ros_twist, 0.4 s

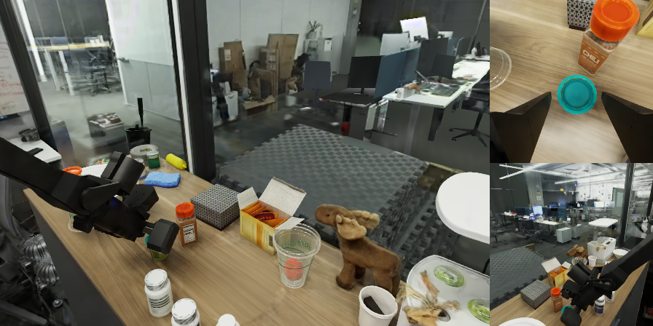R 464 154 64, 55 18 -81, 32 -95 0, 64. Camera 223 -361 510, 65 61 -44, 68 -73 -1

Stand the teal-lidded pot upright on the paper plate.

twist: {linear: {x: 0.013, y: 0.004, z: -0.022}, angular: {x: 0.01, y: -0.01, z: 0.00}}
gripper: {position: 0.043}
